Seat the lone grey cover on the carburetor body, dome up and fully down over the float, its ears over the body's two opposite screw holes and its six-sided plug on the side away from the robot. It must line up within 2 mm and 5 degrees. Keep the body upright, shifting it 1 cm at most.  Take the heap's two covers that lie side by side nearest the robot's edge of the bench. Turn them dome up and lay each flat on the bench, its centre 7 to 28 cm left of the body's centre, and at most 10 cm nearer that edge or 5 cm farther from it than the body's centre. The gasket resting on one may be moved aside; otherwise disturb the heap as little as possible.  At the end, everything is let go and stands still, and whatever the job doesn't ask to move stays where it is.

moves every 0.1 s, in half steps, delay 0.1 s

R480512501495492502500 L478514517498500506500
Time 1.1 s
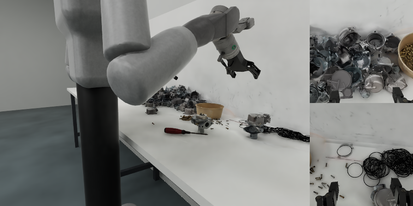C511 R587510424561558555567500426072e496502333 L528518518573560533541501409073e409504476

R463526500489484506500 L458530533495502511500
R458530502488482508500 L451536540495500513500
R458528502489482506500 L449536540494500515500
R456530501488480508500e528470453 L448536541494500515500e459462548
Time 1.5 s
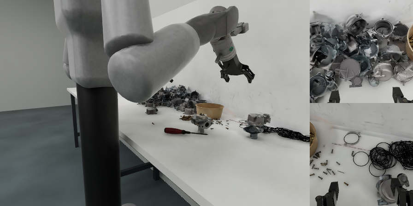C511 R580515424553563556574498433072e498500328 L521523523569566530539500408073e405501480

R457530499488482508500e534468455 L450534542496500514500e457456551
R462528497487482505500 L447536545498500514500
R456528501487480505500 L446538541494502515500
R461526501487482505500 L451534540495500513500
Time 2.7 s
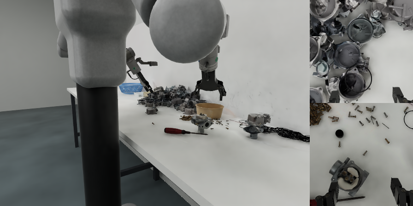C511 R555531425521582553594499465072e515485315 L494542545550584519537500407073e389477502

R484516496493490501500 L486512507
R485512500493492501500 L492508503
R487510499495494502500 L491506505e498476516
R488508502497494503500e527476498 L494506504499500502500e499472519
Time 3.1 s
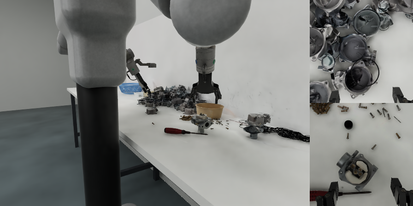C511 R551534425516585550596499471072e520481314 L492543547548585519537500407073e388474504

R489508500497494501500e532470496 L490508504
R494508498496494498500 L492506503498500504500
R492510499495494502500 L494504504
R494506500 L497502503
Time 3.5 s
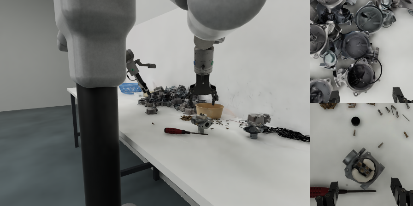C511 R548536425513586549597500475072e524477314 L490544548547586519537500407073e388470506

Re515484500 Le501484509
Re514484497 Le501486509
R505500498 L497504501
L498504499
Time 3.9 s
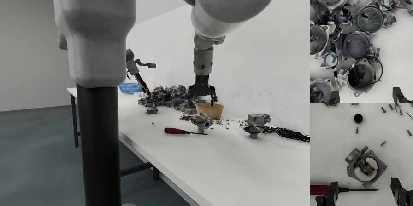C511 R547536425511587548597500476072e526476314 L490544548547586518537500407073e388469507

hold
hold
hold
hold
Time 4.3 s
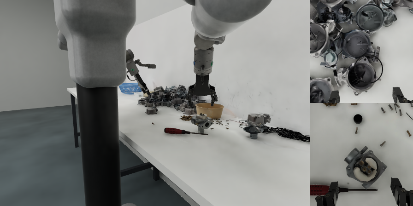C511 R548536425512587548597500476072e526476315 L490545548546587518537500407073e388469507

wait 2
R483502525
R465504548500502500500
R449502566502502501500
R465502542e503526536
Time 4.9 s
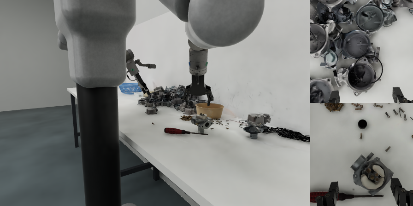C511 R544537430513587548597499475072e525482320 L490544548547587518537500407073e388469507

R467502543501500503500e506520537
R470504551500502500500
R451502566502502501500
R468502541
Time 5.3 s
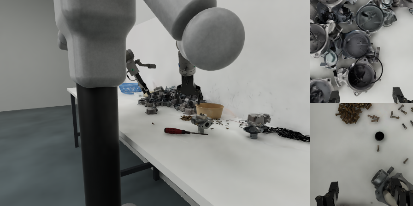C511 R537538440514587548596500473072e525489329 L490544548547587518537500407073e388469507

R470500542
R466502551500502500500e500520552
R452502563e495526565
R471502540
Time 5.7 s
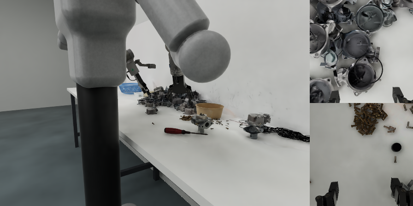C511 R530538450515587547596500471072e524494339 L490544548547587518537500407073e388469507

R470502542502502501500
R465504553e502510553
R448506563503502503500e507506561
R475502539
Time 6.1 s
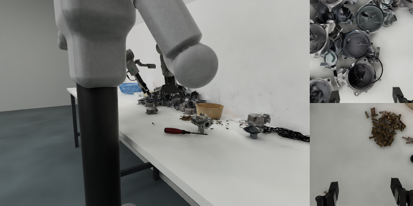C511 R523539459515587548595500470072e522497349 L490544548547587518537500407073e388469507

R471504540503500499500
R466508551505502498500e508498544
R451508562507500499500e508496553
R474504537
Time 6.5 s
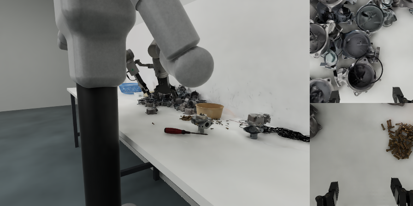C511 R517541469516585550595501468072e523498358 L490544548547587518537500407073e388469507

R471506538505498498500
R469512550510500496500
R451514560512500496500
R468510535507500499500
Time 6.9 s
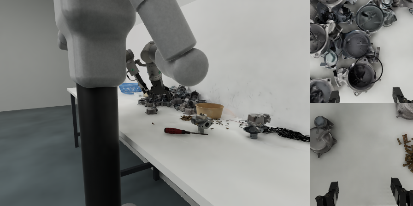C511 R511542478519581555595500468072e522498365 L490544548547587518537500407073e388469507

R466512536509498499500e495500524
R465518548515500495500e489500528
R456518553516498493500
R469514533510498498500
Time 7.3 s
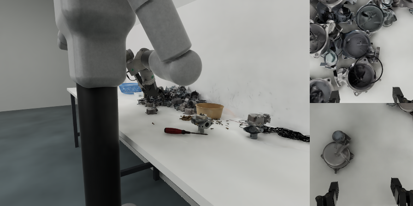C511 R505545488521575562595500467072e519499371 L490544548547587518537500407073e388469507

R474512526507498499500
R478512528508498497500
R473510528508498497500
R480510522507500499500
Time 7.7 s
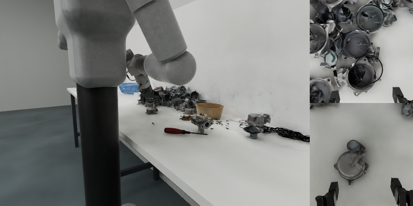C511 R500547494523571567595500468072e517499375 L490544548547587518537500407072e388469507

R482508517506498500500
R486506512
R488504512503500499500
R488502514505500498500
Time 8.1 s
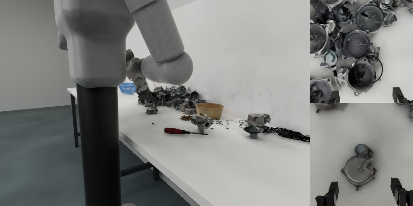C511 R498549497523568570595500468072e515499377 L490544548547587518537500407072e388469507

R486504512
R487506510503498499500
R490502509
R492502503
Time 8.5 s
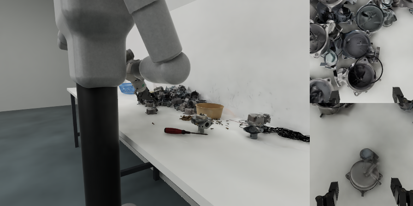C511 R496550499524566571595500469072e514499379 L490544548547587518537500407072e388469507

R495498502
R496498500
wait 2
R507514520497504501500
R515524537495506502500
R519520534497504503500
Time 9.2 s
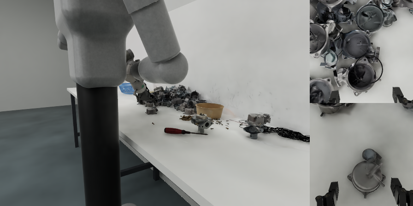C511 R496552502524567570595500468072e512499381 L490544548547587518537500407072e388469507

R520518525497504501500
R518520520
R511518520497504501500
R512514514
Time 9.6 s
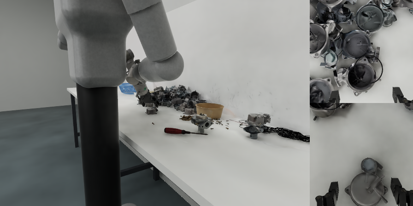C511 R499556507525569568594500466072e510498386 L490544548547587518537500407072e388469507

R507512509
R507512505
R504514502
R502514501
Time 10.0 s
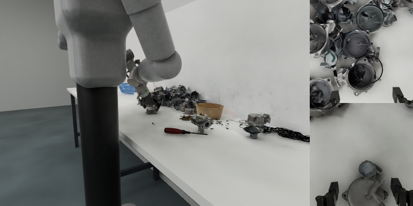C511 R500559508525569568594500465072e509497388 L490544548547587518537500407072e388469507

R500514500
R498512499
R498506499500500500464
R500502500500500500464e507494505
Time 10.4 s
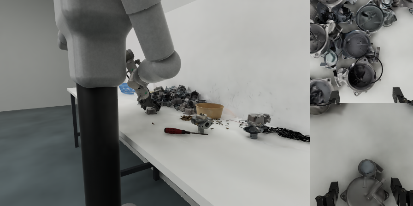C511 R500561508526569568594500465066e509497389 L490544548547587518537500407072e388469507

R500500500500500500476e508494506
R502500501498500499483
R504500500498500499483
R504500500500500500483
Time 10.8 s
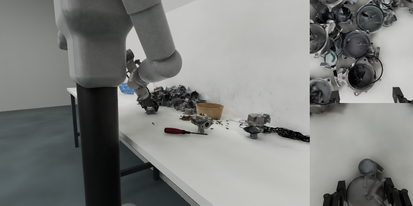C511 R499561508525569567594500465053e510497389 L490544548547587518537500407072e388469507

R502500501
hold
hold
hold
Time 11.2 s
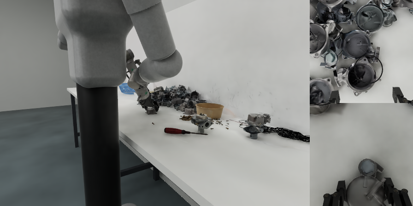C511 R500561508525569567594500465053e510497389 L490544548547587518537500407072e388469507

R502462494
R506424490
R523426475502498501490
R535452458
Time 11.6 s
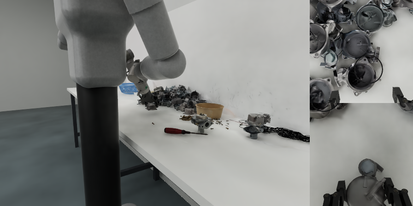C511 R500553506525570567594500465053e513497386 L490544548547587518537500407072e388469507

R540474450
R538476451502498501490
R540480445
R546482441
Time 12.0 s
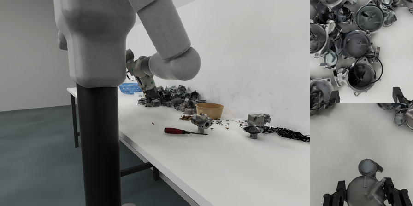C511 R508548495524570567594500467053e521497376 L490544548547587518537500407072e388469507

R528486464
R526486463503498499490
R531484452
R546484441
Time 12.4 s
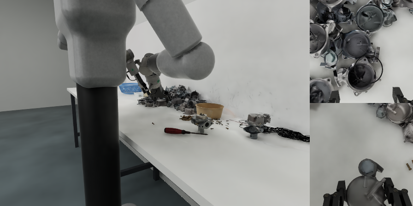C511 R514545486523570568595500468053e526495365 L490544548547587518537500407072e388469507

R530486465
R529486462500498500490e508492454
R533482451e512486440
R545484438
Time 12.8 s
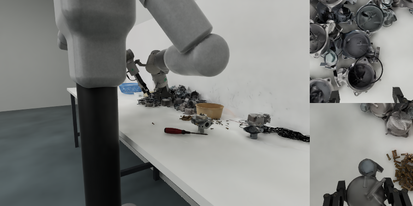C511 R521543477522570568595500469053e530493355 L490544548547587518537500407072e388469507

R527488461
R526488463502498501490
R532484453
R549482440
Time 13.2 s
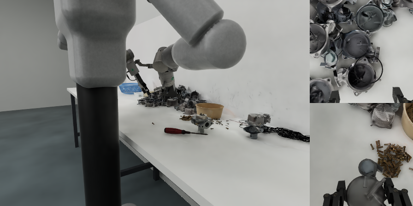C511 R527541467521570569595501470053e533488344 L490544548547587518537500407072e388469507

R531484463
R531486463501498498490
R535484452
R549484440e501458435
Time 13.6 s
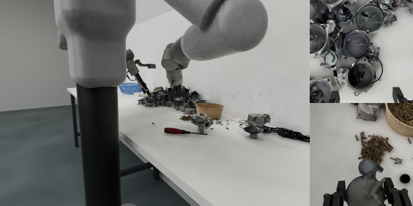C511 R533539457520570569596501471053e536482334 L490544548547587518537500407072e388469507

R531488463e495476459
R529496462500498500490
R533498451
R546500441
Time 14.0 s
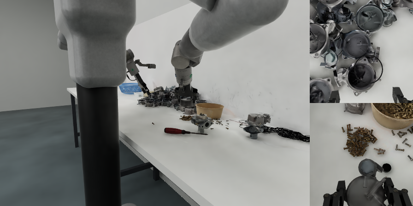C511 R540538448519570569596501472053e536475324 L490544548547587518537500407072e388469507

R528498464
R521500470
R520500472503498499490
R523502471
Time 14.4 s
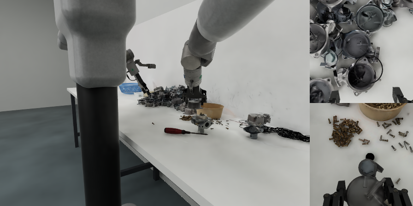C511 R545538440520569569596500472053e536468317 L490544548547587518537500407072e388469507

R519504475
R514504482
R512502486498498499490
R510502487
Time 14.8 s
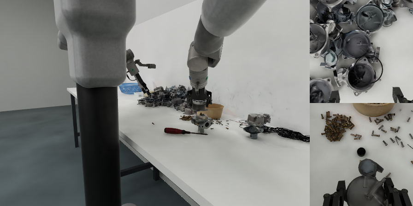C511 R548539436519569569596500473053e535464314 L490544548547587518537500407072e388469507

R512500488
R512500488
R510500487
R508500492
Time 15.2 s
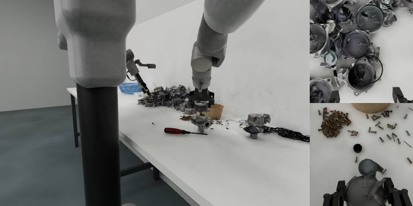C511 R550539433519570569596500474053e535462312 L490544548547587518537500407072e388469507

R503500497
hold
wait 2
R500504500
R500510500
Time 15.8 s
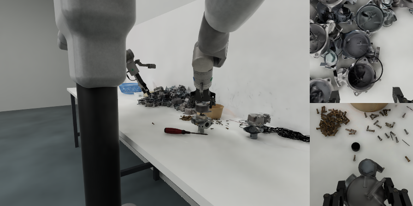C511 R551540432519570569596500474053e535462312 L490544548547587518537500407072e388469507

R499510502
R497512501
R496514500
R496512500
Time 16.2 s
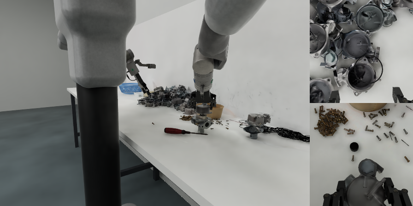C511 R551541432520569569596499473053e535463312 L490544548547587518537500407072e388469507

R496512500
R497514501
R496514500
R496512500
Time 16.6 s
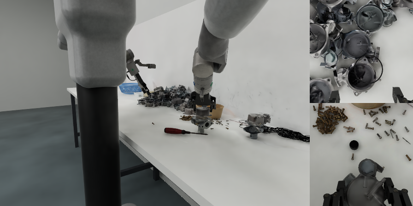C511 R551544432520569569596499473053e534464313 L490544548547587518537500407072e388469507

R496514500
R496514500
R496512500
R498510499
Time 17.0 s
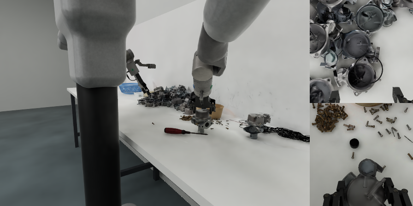C511 R551546432520569569596499473053e534465313 L490544548547587518537500407072e388469507

R498510499
R500500500
R500500500500500500490
hold
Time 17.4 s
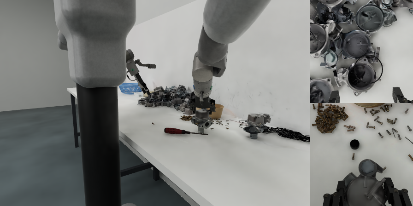C511 R551546433519569570596500474053e534465314 L490544548547587518537500407072e388469507

hold
hold
hold
R497502497
R494502493497500501490
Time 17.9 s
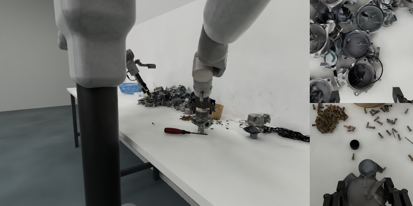C511 R551546433520569570596500474053e534465314 L490544548547587518537500407072e388469507

R496502494
R497502497
hold
hold
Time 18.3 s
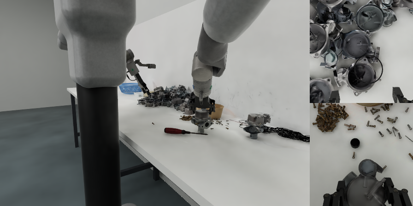C511 R551546432519569570596500474053e534465313 L490544548547587518537500407072e388469507

R499502497500500500514
R499502497500500500512
R498502499500500500510
hold
